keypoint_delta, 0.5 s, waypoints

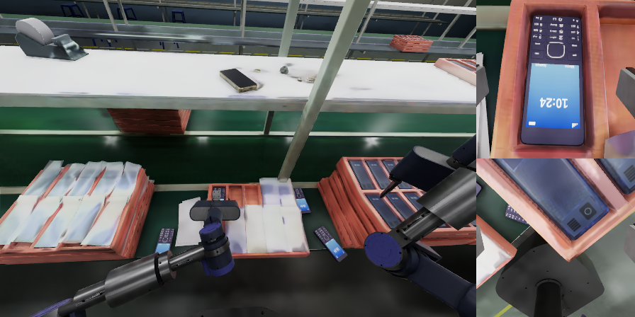R 501 441 248, 1 100 -3, 77 -2 -64, 89. L -49 665 362, -3 74 67, 100 0 4, 80. Camera 754, 4 74 67, 100 -5 0

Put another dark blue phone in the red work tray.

R500500500500500500500500500 L500476500506501499497501500
